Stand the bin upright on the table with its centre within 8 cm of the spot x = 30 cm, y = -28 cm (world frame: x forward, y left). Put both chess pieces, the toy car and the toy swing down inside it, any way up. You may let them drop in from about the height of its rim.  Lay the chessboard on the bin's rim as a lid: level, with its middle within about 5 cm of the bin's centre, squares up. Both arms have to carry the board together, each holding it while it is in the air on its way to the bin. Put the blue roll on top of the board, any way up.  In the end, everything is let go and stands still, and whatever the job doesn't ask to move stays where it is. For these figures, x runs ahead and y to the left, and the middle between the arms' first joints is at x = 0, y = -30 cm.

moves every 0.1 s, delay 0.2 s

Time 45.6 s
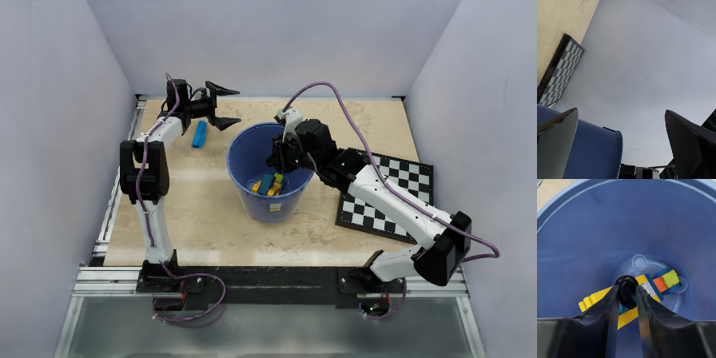C562 R509679359437552558575521562018 L481689416588522542499412548086

hold
hold
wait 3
R501502501
R501503501
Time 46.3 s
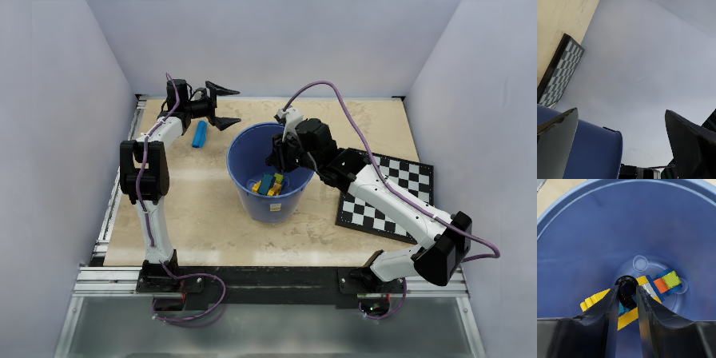C562 R508678359437551558575521562018 L481689416588522542499412548086

R501503501
R501503500500500499528
R501503501500500499528
R503507498498500498526
R505511495497500496500
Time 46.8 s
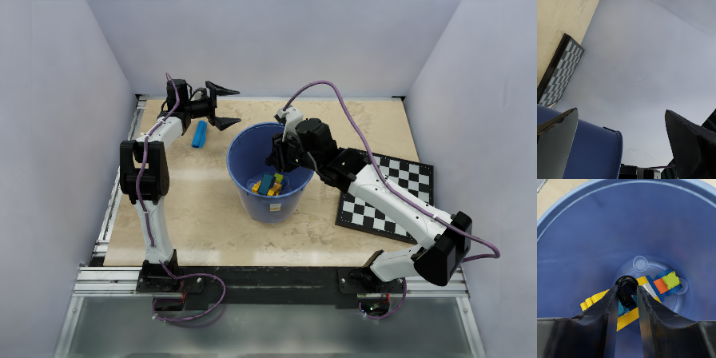C562 R508678359437551558575521562043 L481689416588522542499412548086

R517490489497499495500
R530469483498498494500
R551457484504500495500
R569454486510501497500
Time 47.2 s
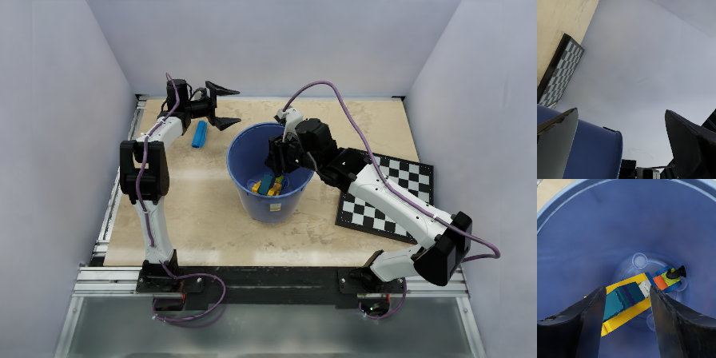C562 R510676358438555557576520562045 L481689416588522542499412548086

R586472485511504494500
R588488484510505491500
R584515482506506486500
R581534482502508483500
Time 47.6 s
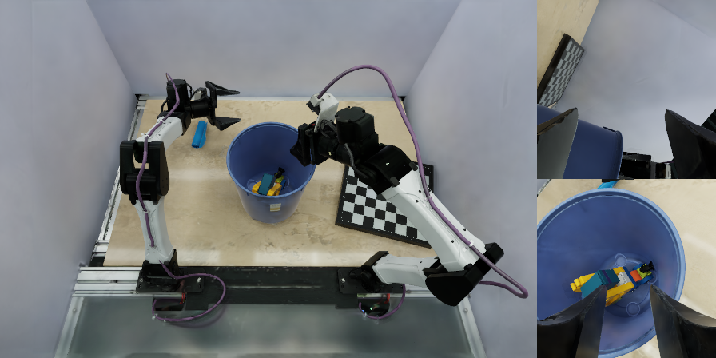C562 R533657357443543569580511559045 L481689416588522542499412548086

R579546482499509481500
R577547482498510481500
R574550482496511480500
R571553482493512480500
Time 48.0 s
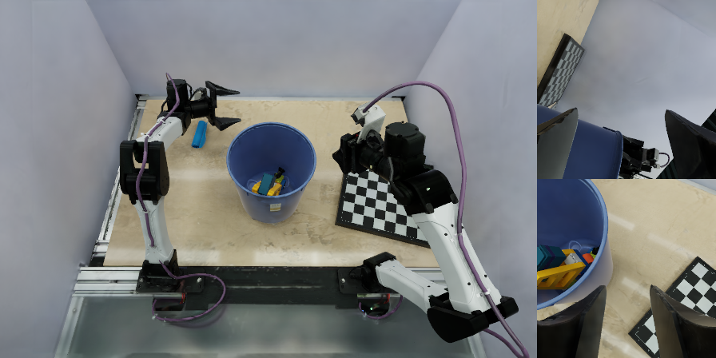C562 R560664353461546580589496546045 L481689416588522542499412548086

R568558482490512481492
R567561483487513481492
R565563482485512482487
R563562482484511483492
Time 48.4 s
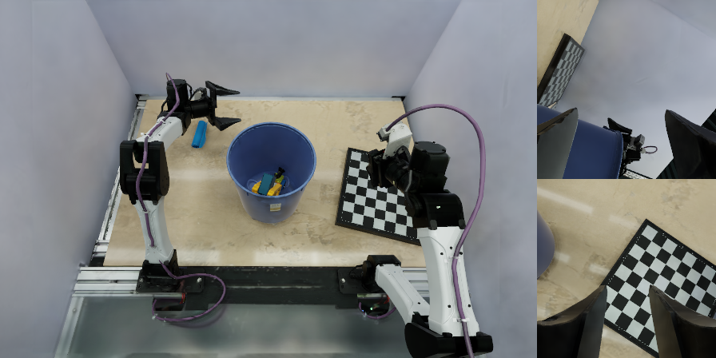C562 R584676349487554583594481527038 L481689416588522542499412548086

R564561481483511485488
R564560481483510486492
R565557482484508487488
R565556484484507488492
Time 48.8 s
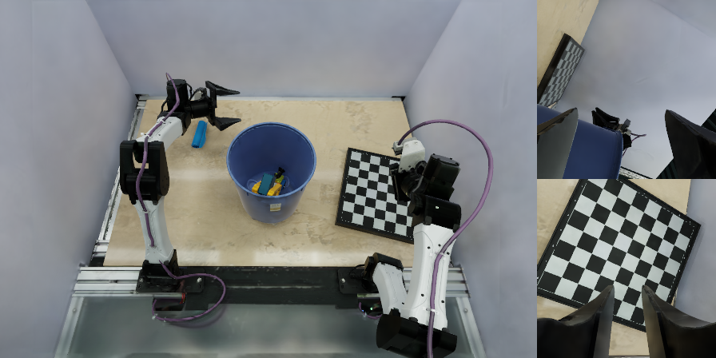C562 R606691343511567574594469514024 L481689416588522542499412548086

R567554482485505488488
R567551482487503488493
R568549478488501488493
R567546475490500487500
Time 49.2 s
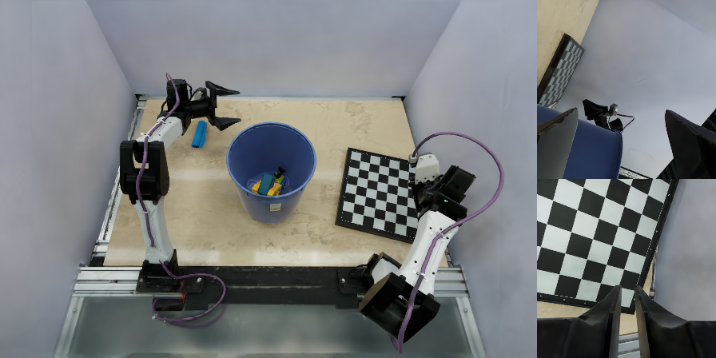C562 R627708337526577558592463509010 L481689416588522542499412548086

R557551467490501492500
R547557459490503498500
R527542470493501500500
R511525485497498500500
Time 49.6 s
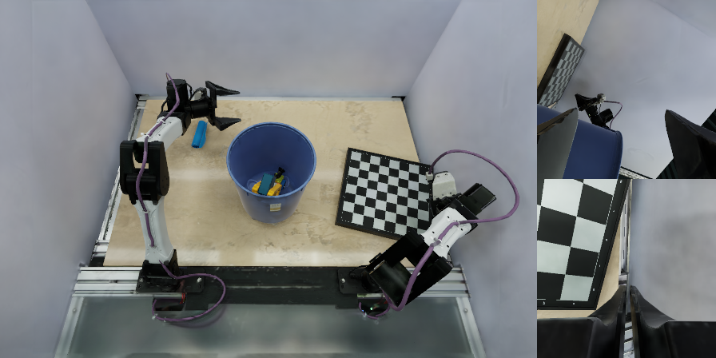C562 R647723325535582545590457506005 L481689416588522542499412548086

R498509500501495499500
R494505503502496500500
R491508501501497502500
R489509500501497503500
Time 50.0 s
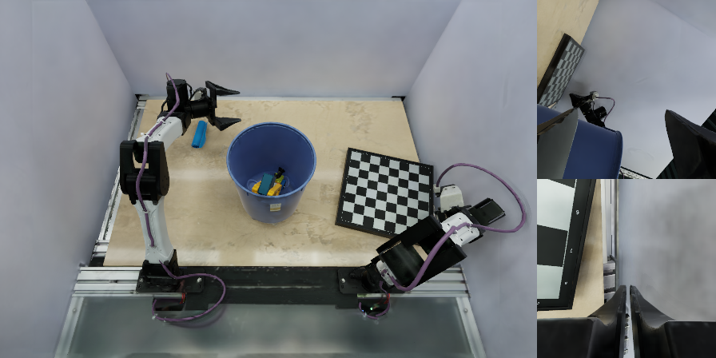C562 R653727321538583542589456507005 L481689416588522542499412548086

R490508499501498503500
R493504499
R497500500
hold
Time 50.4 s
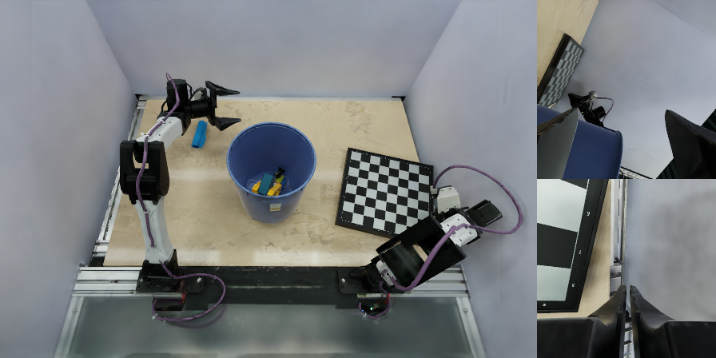C562 R650729322535583543590458509005 L481689416588522542499412548086

R499501498
R499502498
R499502498
R499501499
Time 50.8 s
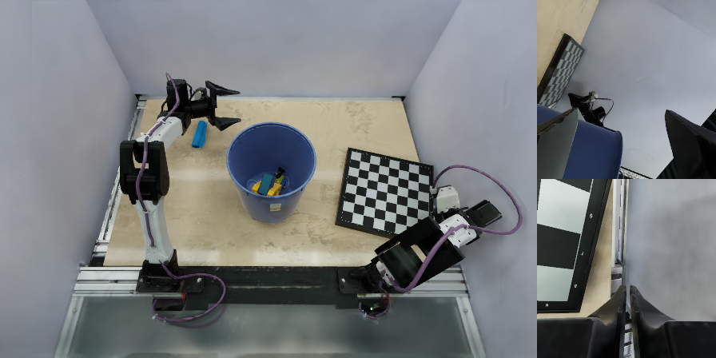C562 R650729322535583544590458509005 L481689416588522542499412548086

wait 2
R503509500500501498500
R506518501500501496500
R500524501500502498500
R495524501499502500500
R488516501499503500500
R483510500498503500500
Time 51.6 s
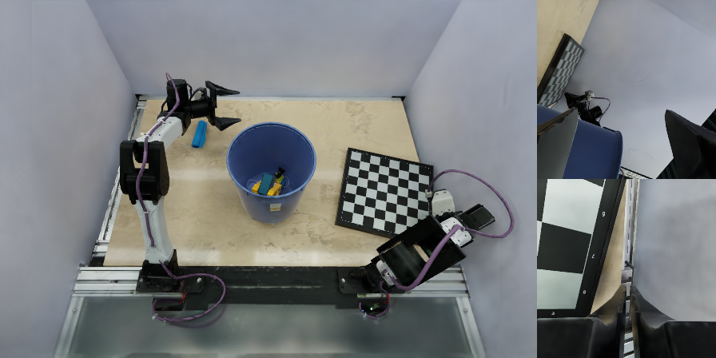C562 R648736321534583544591459509005 L481689416588522542499412548086

R478505497498504500500
R472503493498504502500
R463505491498505503500
R456508488497506505500
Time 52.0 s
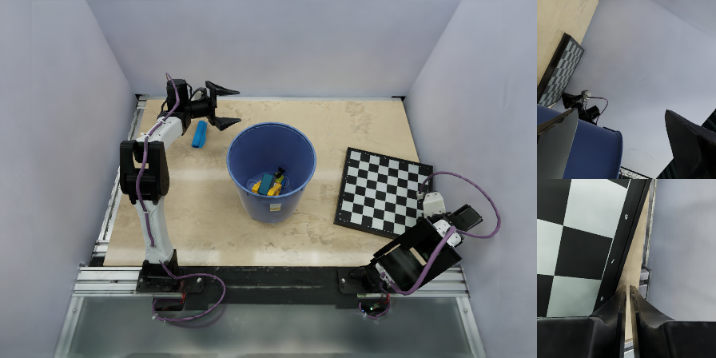C562 R643736321537582544589456509005 L481689416588522542499412548086

R450511487496506506500
R449513485495507508500
R449515485494508509500
R450516484493509509500
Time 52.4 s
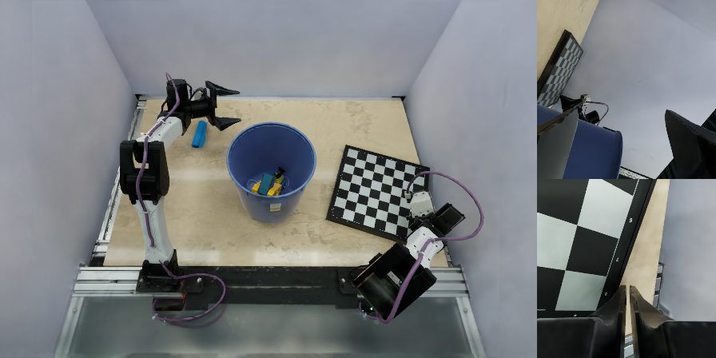C562 R633734322540579546587452507004 L481689416588522542499412548086

R451517486493508508500
R453517486493508508500
R462514487494509506500
R470512488494509504500
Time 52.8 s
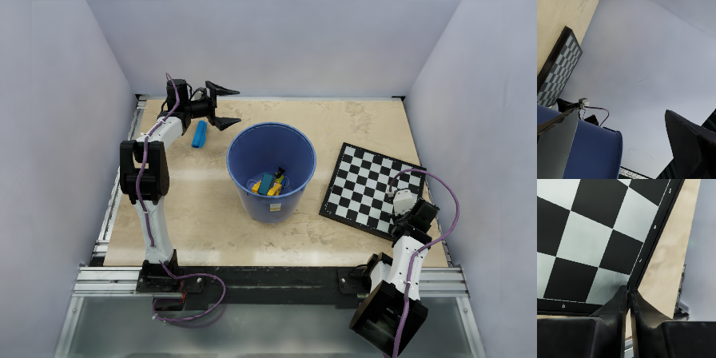C562 R619734324538579548588453508004 L481689416588522542499412548086

R475512488494509504500
R477511488494507504500
R478511489494505504500
R478511489493503504500
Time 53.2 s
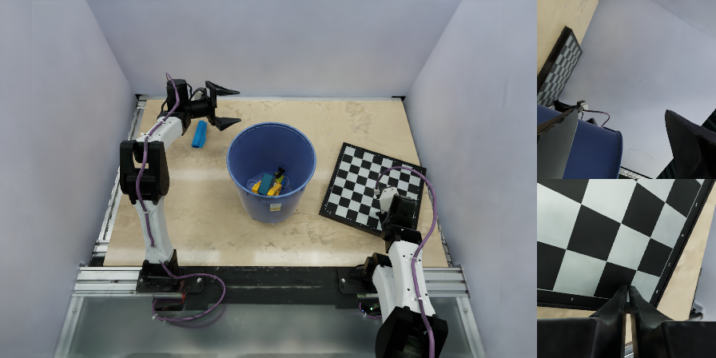C562 R611734326539578548588452507004 L481689416588522542499412548086

R482512486491501504500
R487514482489500505500
R493500479487498506537
R495487477485495506537
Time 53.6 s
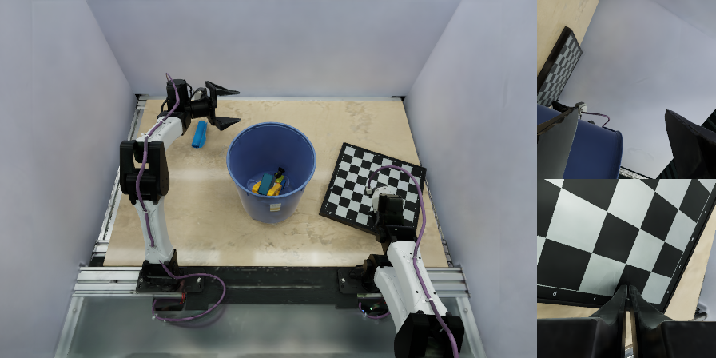C562 R607734326539578549587451508004 L481689416588522542499412548086

R498477483480486507540
R502473490476478506539
R508481503473468507540
R510493512471460509526
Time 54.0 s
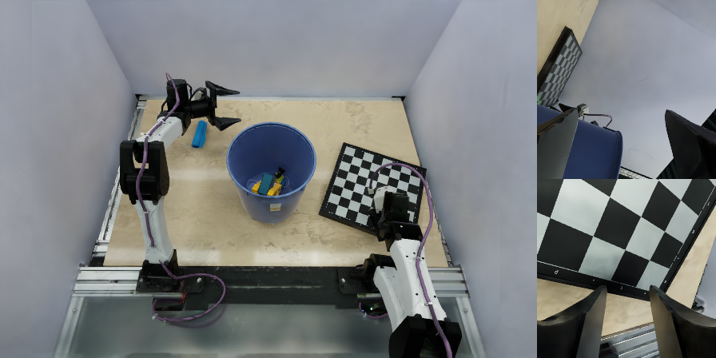C562 R608729323531586541589458519060 L481689416588522542499412548086

R512507514472455515508
R513511515476452519500
R521510517484460521500
R528509518490469521500
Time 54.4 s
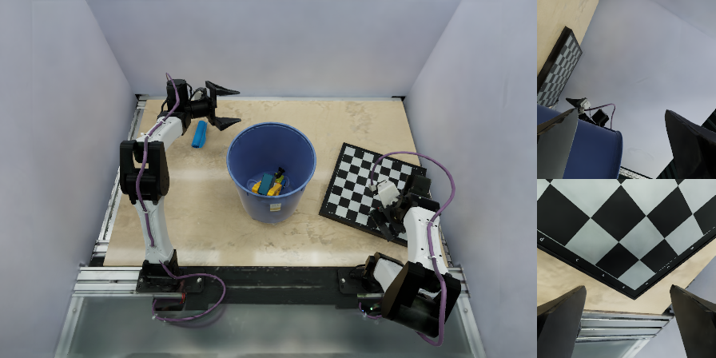C562 R613730326508598518581483556086 L481689416588522542499412548086

R519505514495478515500
R507501509498485509500
R496496504500489505500
R494494502500493503500
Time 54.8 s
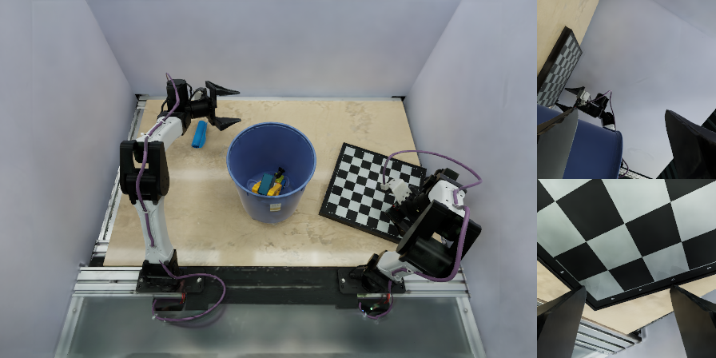C562 R622734330489599511570500572086 L481689416588522542499412548086

R495494501499495503500
R496494501499497502500
R497495501
R498497501
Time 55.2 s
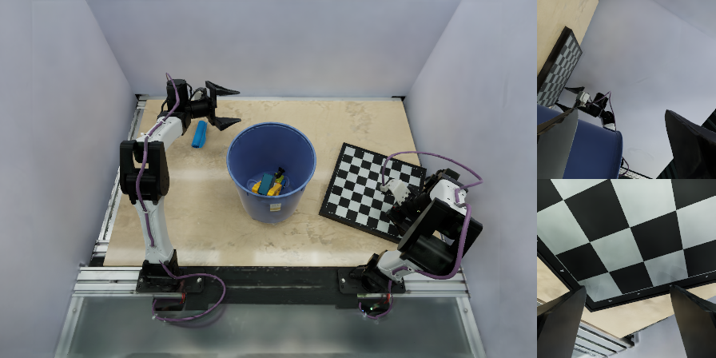C562 R621734331487599511566501575086 L481689416588522542499412548086

hold
hold
hold
hold
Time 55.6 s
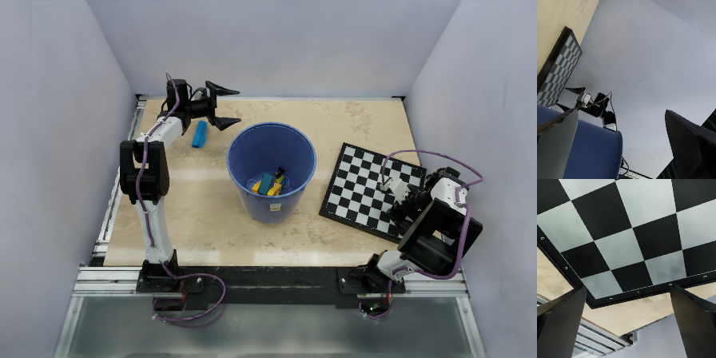C562 R620733331486598510565502576086 L481689416588522542499412548086

hold
R493488494496509500500
R485475488492518500500
R473475488490530498500
R466480488489539494500
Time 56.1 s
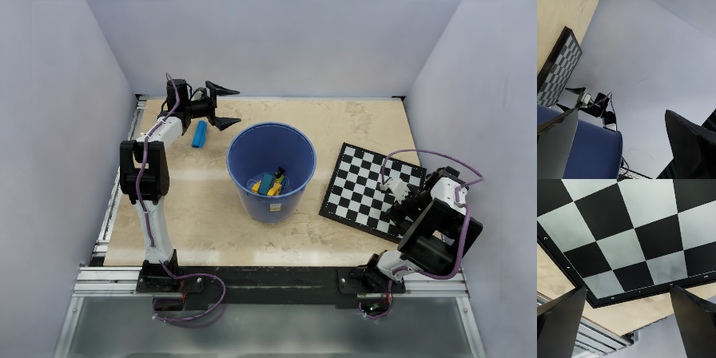C562 R618731331485598508567504574086 L481689416588522542499412548086

R459491486489542493500
R457498485490544493500
R457502483491545492500
R456505481493545492500
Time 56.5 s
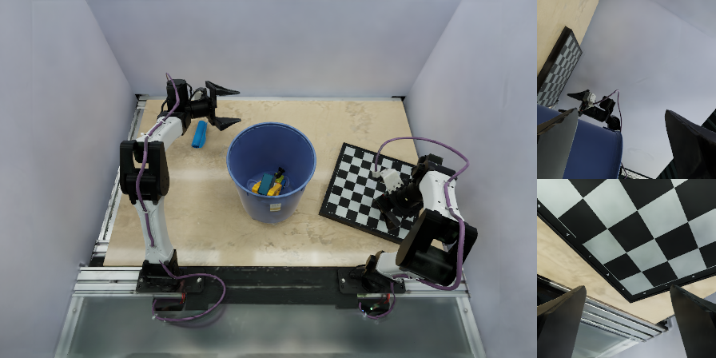C562 R606725331490599505585506553086 L481689416588522542499412548086

R457507484495545492500
R458508487498545492500
R460510492502546493500
R460512496505546494500
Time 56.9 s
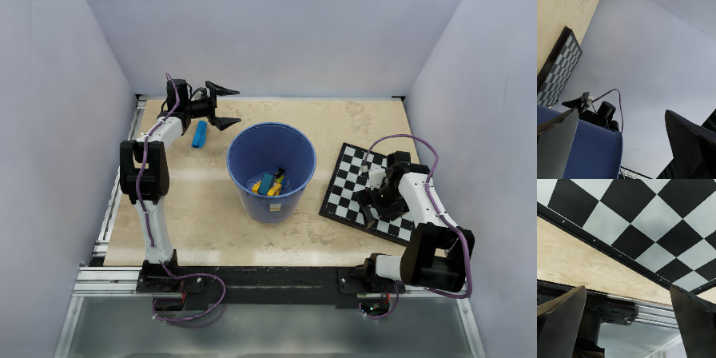C562 R590725328496600502597504523086 L481689416588522542499412548086

R462515501509546495500
R462517508512546495500
R465520506513539496500
R468522503512531497500
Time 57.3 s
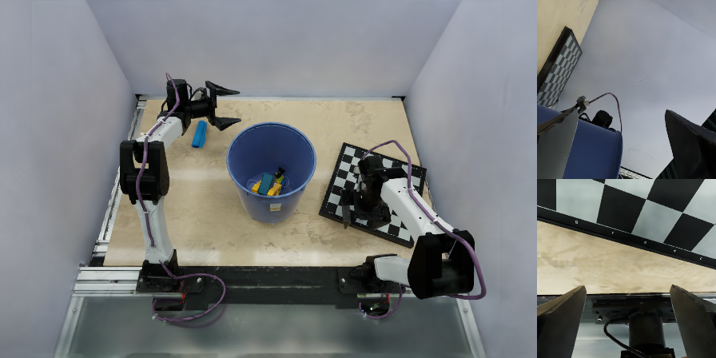C562 R575727325500600505599500490086 L481689416588522542499412548086

R482517503510523497500
R495511506508517497500
R504507510507513497500
R507506508506509496500
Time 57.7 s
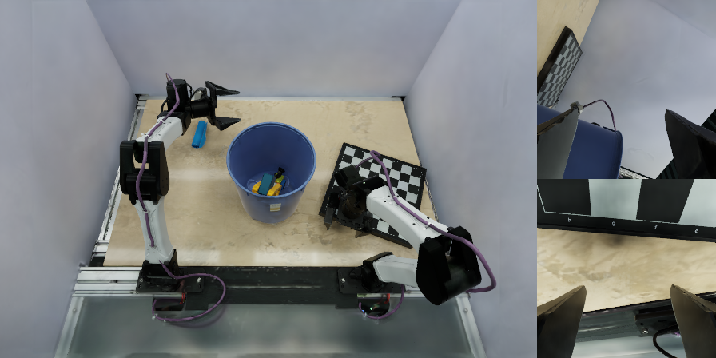C562 R566731323502600509596501471086 L481689416588522542499412548086

R508506506505507496500
R508506505505506496500
R507505504504504497500
R505503503503502498500
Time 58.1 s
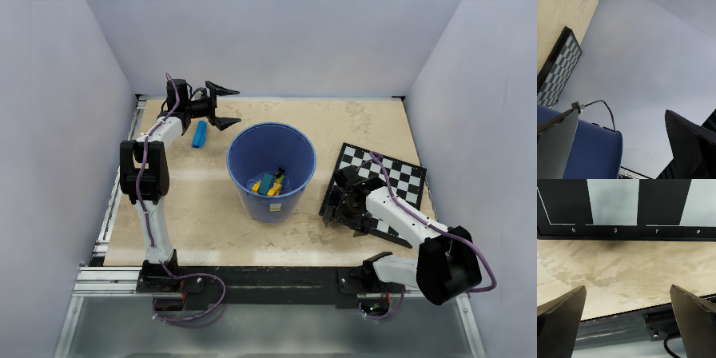C562 R566732324504599512594500465086 L481689416588522542499412548086

R503501503
R502501501
hold
hold
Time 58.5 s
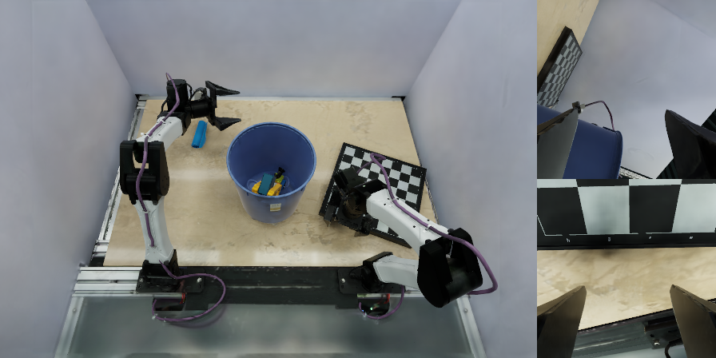C562 R567733325506599515593500463086 L481689416588522542499412548086

hold
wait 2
R499508506501499501500
R499517514502498501500
R502519517501498501500
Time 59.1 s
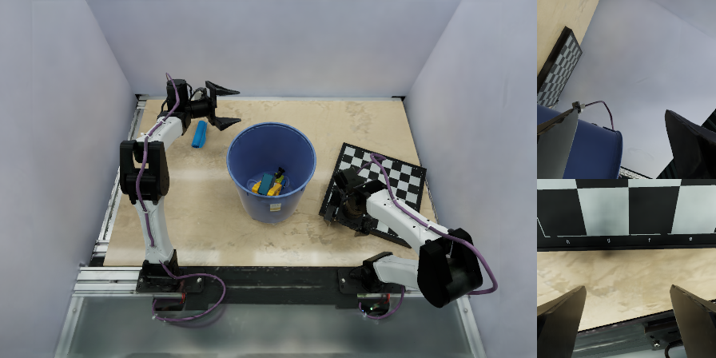C562 R567733325506599515593500463086 L481689416588522542499412548086

R504518517499497500500
R504511518499499500500
R503506519499500501500
R500502522500501501500
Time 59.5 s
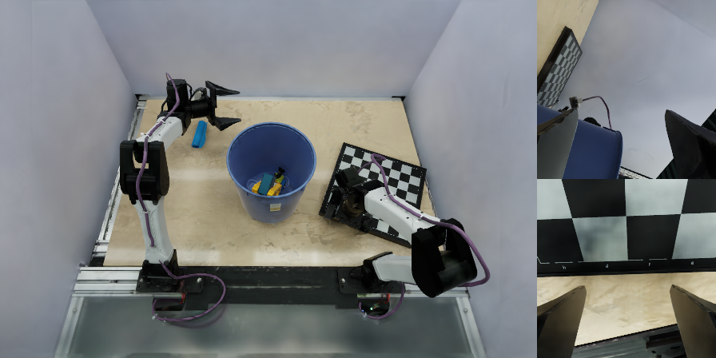C562 R569738329507599515592499462086 L481689416588522542499412548086

R498498527501503502500
R497496533503504501500
R498496535503505501500
R498496534504504501500
